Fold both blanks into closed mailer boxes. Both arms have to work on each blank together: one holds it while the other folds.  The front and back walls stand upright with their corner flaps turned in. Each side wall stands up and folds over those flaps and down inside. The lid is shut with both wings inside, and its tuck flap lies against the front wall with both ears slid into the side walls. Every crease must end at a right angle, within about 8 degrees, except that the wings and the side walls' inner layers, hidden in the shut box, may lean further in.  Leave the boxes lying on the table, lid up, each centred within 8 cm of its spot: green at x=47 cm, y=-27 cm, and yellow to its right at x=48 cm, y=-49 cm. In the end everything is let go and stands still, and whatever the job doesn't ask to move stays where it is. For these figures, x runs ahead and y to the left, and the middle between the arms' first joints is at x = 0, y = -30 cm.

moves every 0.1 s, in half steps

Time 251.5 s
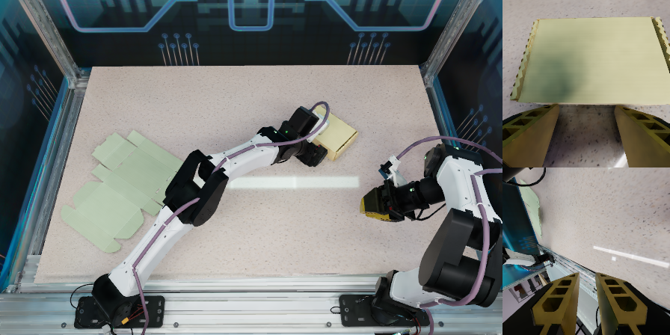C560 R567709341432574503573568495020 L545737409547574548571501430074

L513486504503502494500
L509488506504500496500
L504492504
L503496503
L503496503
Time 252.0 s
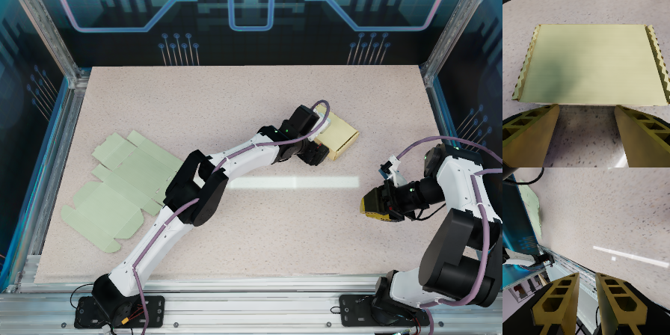C560 R567709341433574503574567495020 L546735409548573548571500429074

L503496503
L501498501
hold
hold
hold
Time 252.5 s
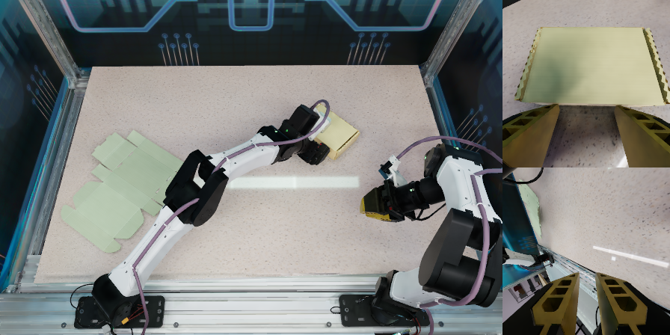C560 R567709341433574503574567495020 L546735410549572549571500429074

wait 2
L484492485
L469482469
L447448448
L500500500
L500500500500500500500
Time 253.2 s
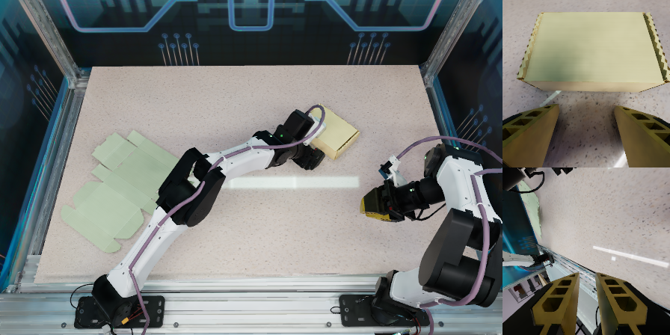C560 R567709341433574503574567495020 L544735408550571550571500429074

L521504521
L497522497
L494516494
L496508496
L499500499500500500500
L500496500
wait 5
L499488499
L497478497
L493458493
L489438489
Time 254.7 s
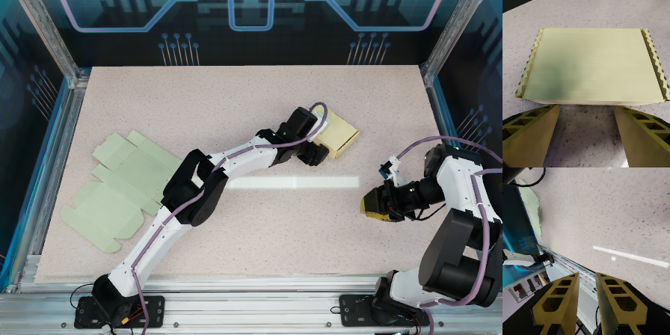C560 R567709341433574503574567495020 L546735409551570550571500429074

L476412476
L464384465
L442384457500496506500
L425400457500492514500
L416436457497490520500
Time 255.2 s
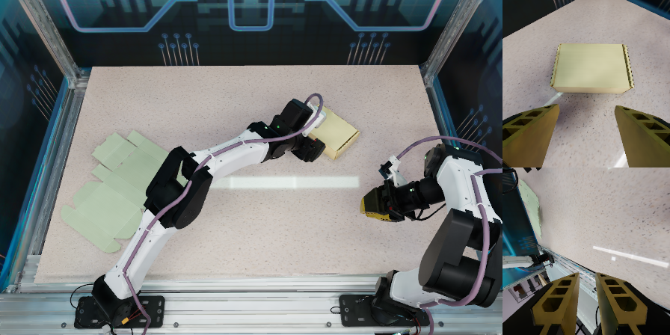C560 R567709341433574503574567495020 L539720404549570551571501430074

L403466456495488528500
L395482453492486534500
L393480457493486535500
L391468457495486534495
L388460457498486534495
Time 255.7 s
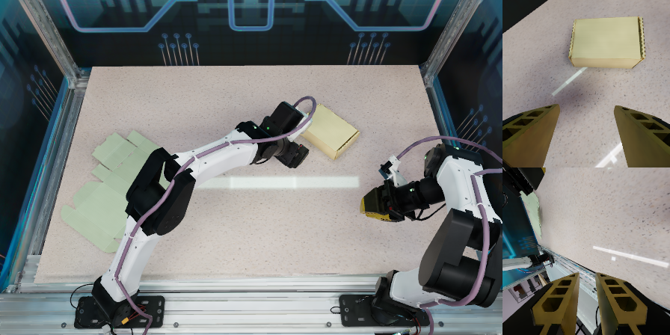C560 R567709341433574503574567495020 L527719398536579551574509434072

L388462457496486533500
L385464457496486535500
L381468456495484537500
L379474455495484537500
L376480452493484538495
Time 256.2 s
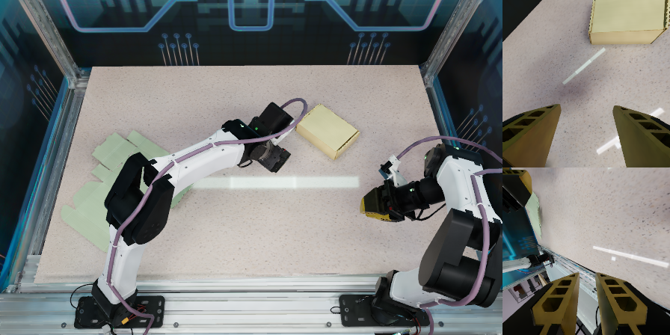C560 R567709341433574503574567495020 L510713390518584551577520439068

L372484450493484538495
L376488452492484537500
L376496449492484537500
L376500449493484538500
L378504448495484537500
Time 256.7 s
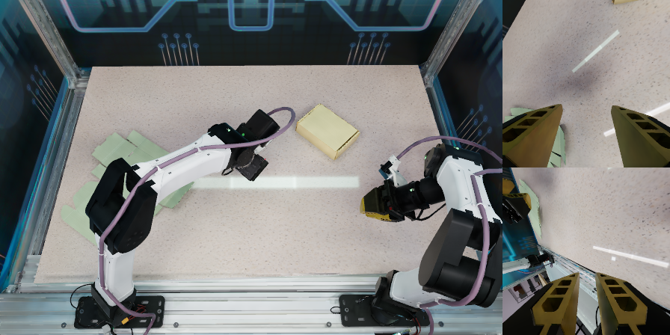C560 R567709341433574503574567495020 L494714383500587549576531443065

L376504449495484537495
L376502449495482537495
L379500452496482535500
L378500450495482537500
L378500448495482537500
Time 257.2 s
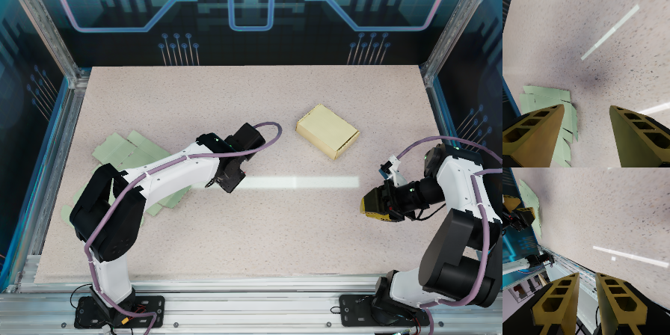C560 R567709341433574503574567495020 L479718377483587546573542447060

L382500449496482535500
L403494459496486530500
L412490461496486527495
L419490465497488525495
L418490461496488524500
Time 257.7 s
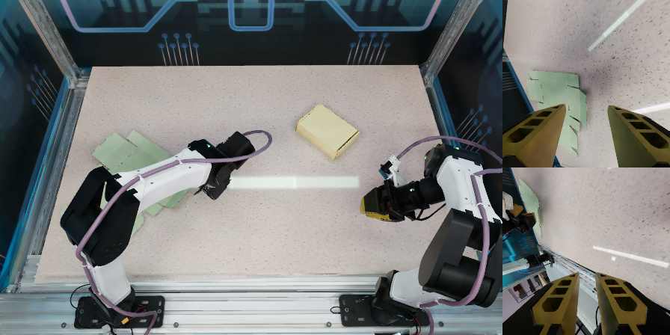C560 R567709341433574503574567495020 L469720373473586544572549450056

L422490463496490524500
L430488465496490521500
L435488467497490520500
L437488467497490520500
L436488468496492521500
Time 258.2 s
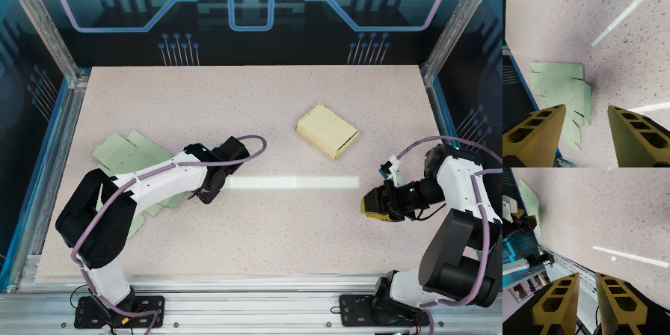C560 R567709341433574503574567495020 L464721371467584542570552451056

L437486470496492521500
L439486468496492518500
L445484471496492518500
L449484472497494517500
L454484475496494516500
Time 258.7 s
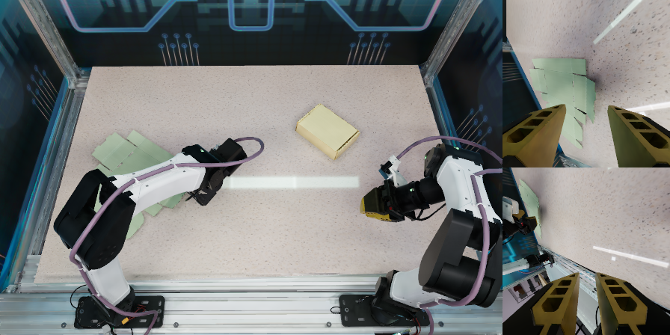C560 R567709341433574503574567495020 L461721370464584542569554452056

L454484475497494514500
L456484474497494514500
L456484474497494514500
L462486476496496513500
L472492483494496511500
